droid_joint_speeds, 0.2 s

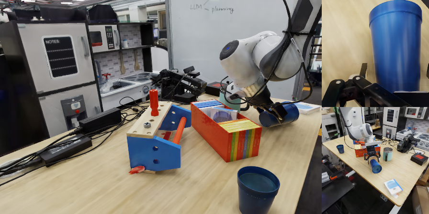R joints -10 41 -4 -120 -52 133 -28, 437 -223 35, -33 -55 -77, -86 50 1, 88. Camera 302 567 360, 61 -70 -36, -76 -64 -5

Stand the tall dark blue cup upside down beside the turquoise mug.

[0.00, 0.01, 0.00, 0.00, 0.00, 0.01, 0.00, 0.45]
